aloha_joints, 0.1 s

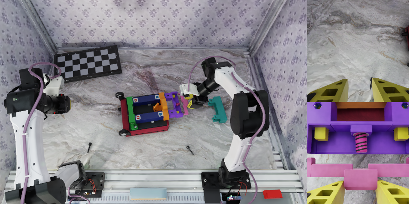R joints 9 108 82 -64 -32 -91, 330 -165 97, -8 52 -85, 99 16 0, 33. L joints 12 62 77 -77 6 11, 227 339 255, 46 0 -89, 2 -100 1, 24. Camera -170 -2 953, 50 0 -86, 0 -100 0
[0.215, 1.089, 1.343, -1.348, 0.111, 0.189, 0.26, 0.150, 1.887, 1.434, -1.124, -0.561, -1.593, 0.36]

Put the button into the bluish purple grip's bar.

[0.215, 1.089, 1.343, -1.348, 0.111, 0.189, 0.26, 0.171, 1.885, 1.433, -1.113, -0.559, -1.569, 0.23]
